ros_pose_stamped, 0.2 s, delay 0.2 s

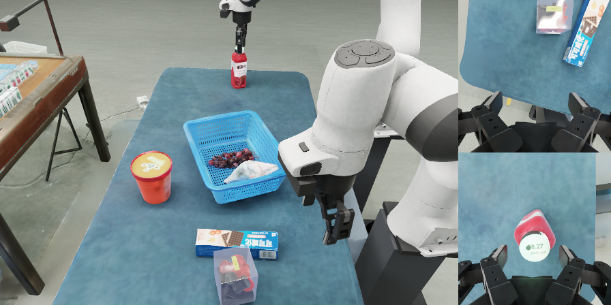R 514 -512 184, -1 1 -100, -13 -99 -1, 68. L 333 457 263, 0 0 -100, 30 -96 0, 85. Camera 474 871 765, 5 -76 -64, -100 -7 1
right_pose: {position: {x: 0.5139, y: -0.5118, z: 0.1841}, orientation: {x: -0.998, y: 0.065, z: 0.006, w: 0.006}}
right_gripper: {position: 0.0681}
left_pose: {position: {x: 0.3329, y: 0.4573, z: 0.2635}, orientation: {x: -0.989, y: -0.150, z: 0.000, w: 0.001}}
left_gripper: {position: 0.0850}

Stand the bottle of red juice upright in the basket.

right_pose: {position: {x: 0.5203, y: -0.5142, z: 0.1772}, orientation: {x: -0.998, y: 0.065, z: 0.003, w: 0.003}}
right_gripper: {position: 0.0235}
